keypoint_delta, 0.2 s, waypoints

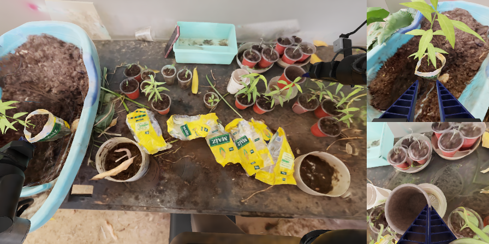R 488 546 390, -9 81 58, 98 17 -7, 3. L -477 442 93, -55 53 65, 76 0 65, 35. Camera 732, 0 94 33, 100 0 0

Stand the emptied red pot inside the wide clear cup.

R498537499505502498496500499 L500500500503500503497500497
